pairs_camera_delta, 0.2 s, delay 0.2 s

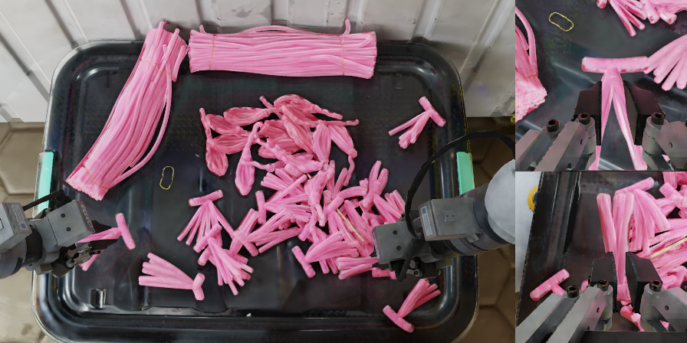R 167 128 1079, -46 33 83, -15 -95 29, 11. L -217 93 1102, 55 -2 83, 43 86 -27, 20. Camera 1150, 0 -30 -95

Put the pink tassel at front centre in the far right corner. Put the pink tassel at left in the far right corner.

R: position x=+6 y=-55 z=+11 rotation rx=-0.4 ry=+2.6 rz=+8.5 grip=-11 | L: position x=+0 y=+0 z=+0 grip=-20
